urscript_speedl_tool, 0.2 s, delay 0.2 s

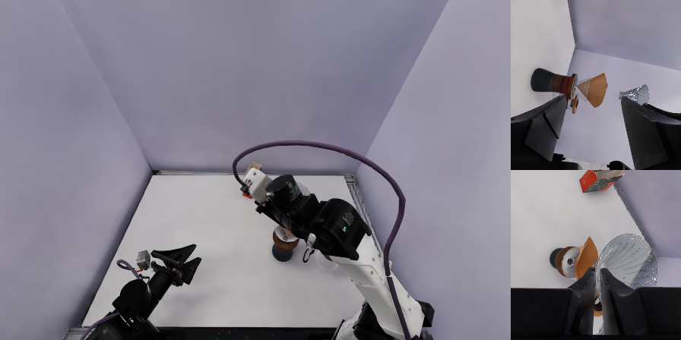R 64 475 325, -28 60 75, 61 -50 62, 5. L -194 650 259, 37 15 92, -6 -98 19, 66. Camera 876, 0 72 69, 100 0 0

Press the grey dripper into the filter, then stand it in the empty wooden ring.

speedl(in_tool([0.000, 0.000, 0.000, 0.00, 0.00, -0.02]), a=5) # right
rq_move(255) # right
speedl(in_tool([-0.001, -0.002, 0.000, 0.02, 0.00, 0.00]), a=5) # left
rq_move(53) # left
